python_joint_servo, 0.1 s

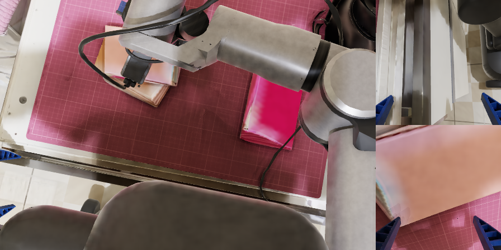R joints -92 -17 76 -75 111 -76 4, 422 91 51, 23 9 -97, 22 97 14, 85. L joints 75 80 11 -118 -30 -32 78, 76 321 -12, 28 -59 -76, -94 0 -34, 102. Camera 141 5 840, 14 -1 -99, 19 -98 4
right.servo_j([-1.600, -0.297, 1.320, -1.311, 1.942, -1.323, 0.077])
right.gripper.move(0.085)
left.servo_j([1.308, 1.389, 0.187, -2.063, -0.532, -0.559, 1.355])
left.gripper.move(0.102)

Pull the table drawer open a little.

right.servo_j([-1.682, -0.178, 1.420, -1.175, 1.964, -1.268, -0.092])
right.gripper.move(0.084)
